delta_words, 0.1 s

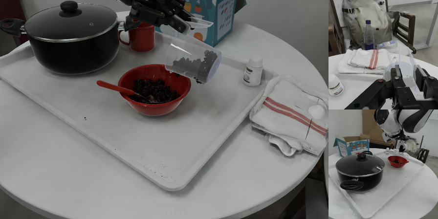R 41 215 500, 78 39 -48, -53 1 -85, 25. Camera 418, 0 64 77, 100 0 0

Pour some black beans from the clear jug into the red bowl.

R right 12 up 2 near 18 tipaway 7 cw 5 tipleft 12 close 25
